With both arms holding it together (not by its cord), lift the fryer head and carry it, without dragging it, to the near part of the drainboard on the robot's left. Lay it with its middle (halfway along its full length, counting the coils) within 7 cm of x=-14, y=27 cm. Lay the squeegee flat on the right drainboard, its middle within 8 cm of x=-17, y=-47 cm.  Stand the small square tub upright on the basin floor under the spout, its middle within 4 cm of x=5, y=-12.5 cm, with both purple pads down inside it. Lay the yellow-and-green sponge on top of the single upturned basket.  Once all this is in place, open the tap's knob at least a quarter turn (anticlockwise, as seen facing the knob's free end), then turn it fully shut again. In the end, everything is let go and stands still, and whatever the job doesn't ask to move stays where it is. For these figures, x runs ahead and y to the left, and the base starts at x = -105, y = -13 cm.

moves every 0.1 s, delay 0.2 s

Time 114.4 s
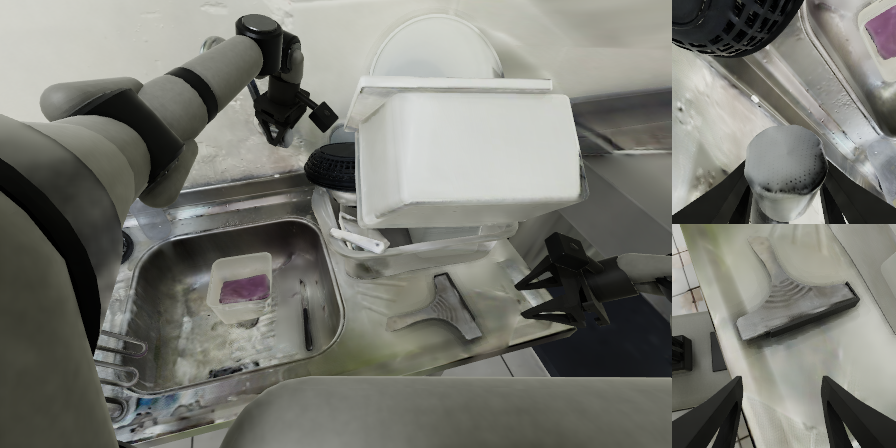C547 R575622320431571512518500598049e620520259 L470597401478597510457499410039e455541308

L498501499
hold
L499500499499500500521
L499500499499499500521
L499500499500499500512
hold
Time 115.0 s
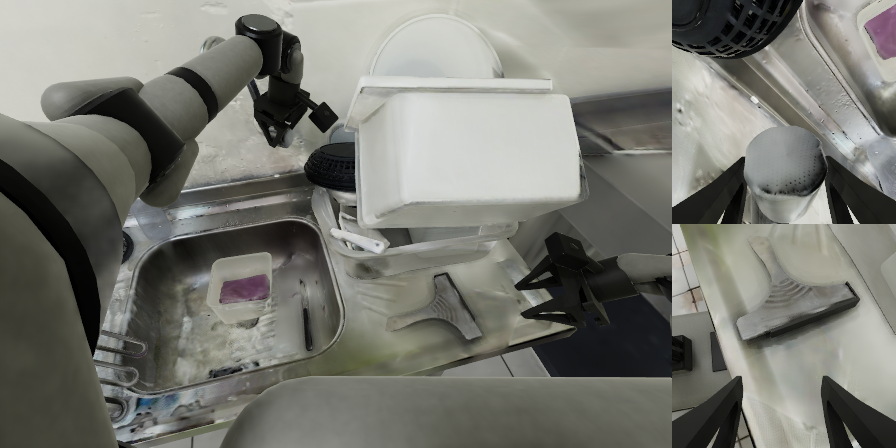C547 R575622320431571512518500598049e620520259 L470598401478597509457499410058e455541308

hold
hold
L499495498504499499500
L501489497507499497500
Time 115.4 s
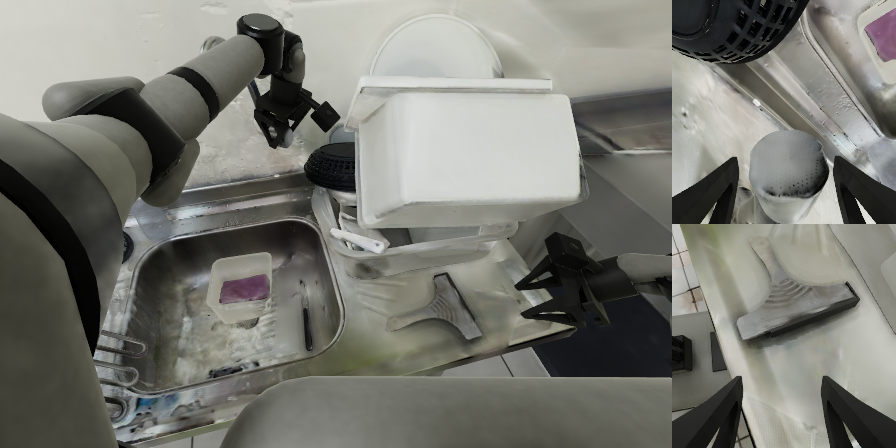C547 R575622320431571512518500598049e620520259 L471597401479597509456499410058e454540307

L500484497510499496500
L497485496511498497500e473486485
L496490487511498497500e468484480
L494488482513498497500
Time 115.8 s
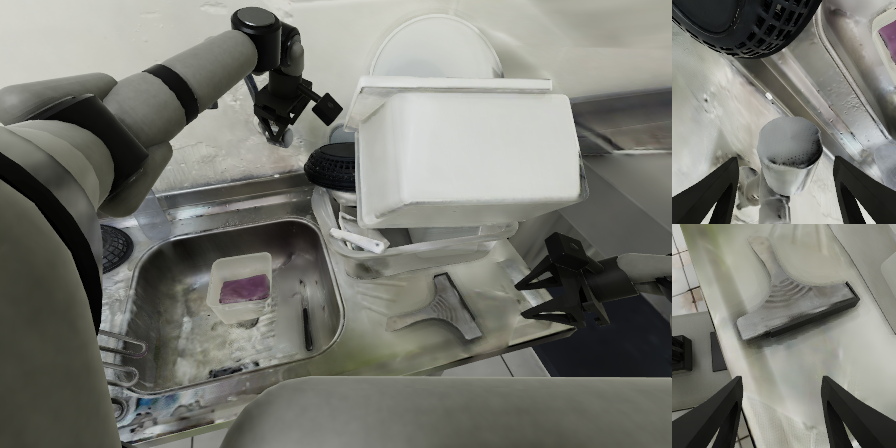C547 R575622320431571512518500598049e620520259 L474592399484596521458513410058e445539303

L492488473516497496500
L490496463516496496500
L489504465511497498500
L489503474508498499500
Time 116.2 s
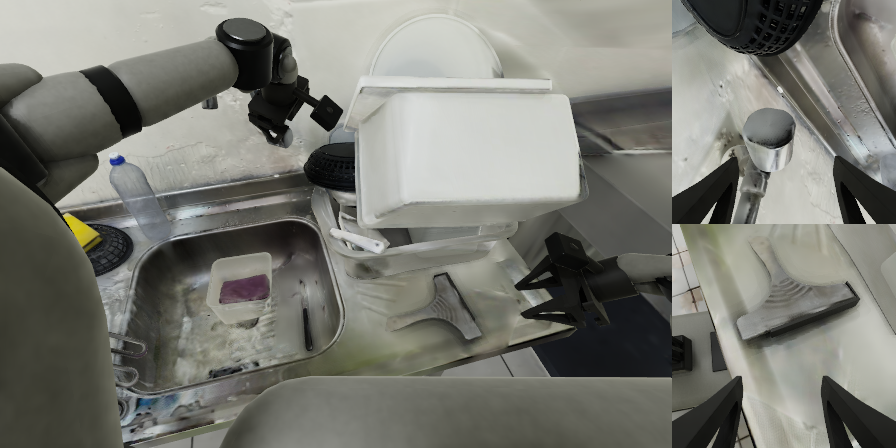C547 R575622320431571512518500598049e620520259 L474587389489590542462535414058e432535293

L493498489505498499500
L497499496
L498500500
hold
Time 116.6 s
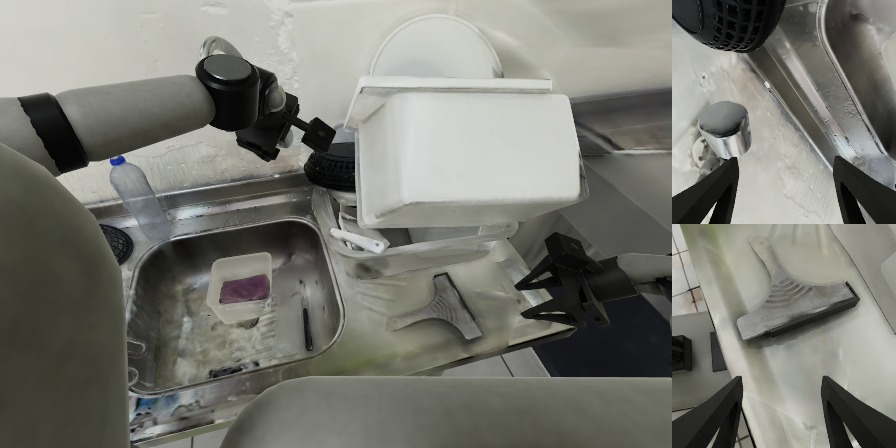C547 R575622320431571512518500598049e620520259 L471588382489587547464541416058e425533285

hold
hold
hold
hold
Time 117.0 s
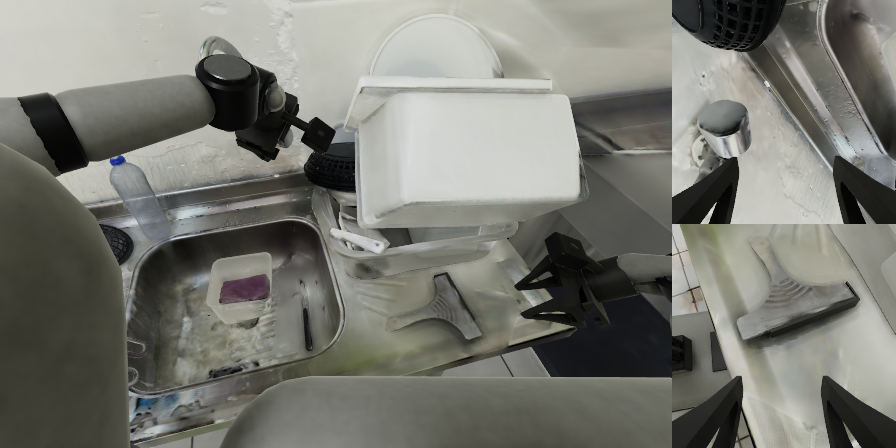C547 R575622320431571512518500598049e620520259 L471588382489587548464541416058e425533285

hold
hold
hold
hold
